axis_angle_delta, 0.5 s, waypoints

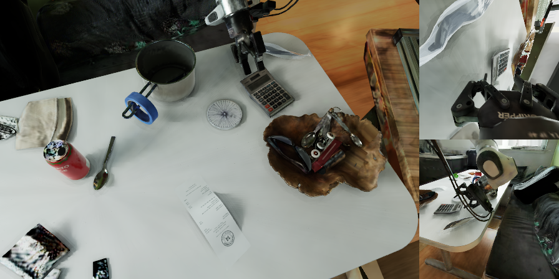R 557 -38 52, -40 68 -61, -40 47 78, 75. Camera 640 525 680, 4 -46 -89, -100 -8 -1

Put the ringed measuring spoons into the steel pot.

position: 1.9 -2.3 0.3; rotation: 0.32 0.95 -0.01 0.5; gripper: 7.5
